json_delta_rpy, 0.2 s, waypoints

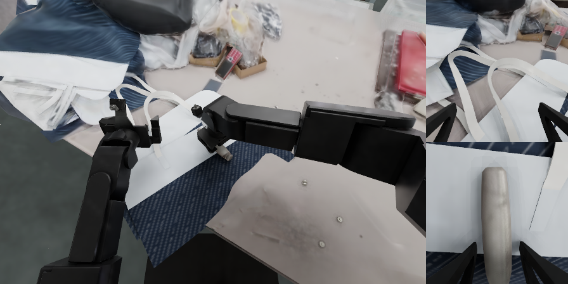R 517 0 23, 1 0 -100, 67 -74 0, 53. L 550 225 111, 93 -2 -37, -2 -100 1, 99. Base. Camera 217 24 553, 51 -2 -86, 0 -100 3

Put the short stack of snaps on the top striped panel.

{"right": {"position": {"x": 1.1, "y": -1.3, "z": 7.8}, "rotation": {"roll": -0.7, "pitch": 0.7, "yaw": 0.1}}, "left": {"position": {"x": 0.0, "y": 0.0, "z": -0.3}}}
